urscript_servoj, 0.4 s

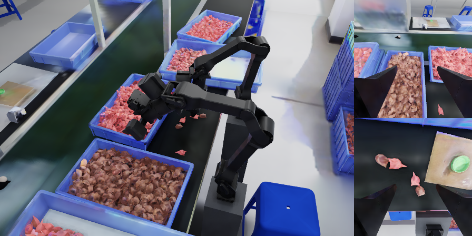R joints 19 82 48 -52 1 19, 222 -154 50, 7 0 -100, 1 -100 0, 86. L joints 0 70 74 -44 0 -1, 355 232 284, 76 0 -65, 1 -100 1, 86. Camera -9 869 968, 22 -70 -68, -96 -29 -1
servoj([0.3398, 1.4340, 0.8410, -0.9150, 0.0194, 0.3357]) # right
rq_move(0) # right
servoj([0.0067, 1.2298, 1.2954, -0.7674, 0.0021, -0.0119]) # left
rq_move(0) # left

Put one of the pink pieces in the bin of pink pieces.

servoj([0.3398, 1.4643, 0.7923, -0.8343, 0.0198, 0.3376]) # right
rq_move(114) # right
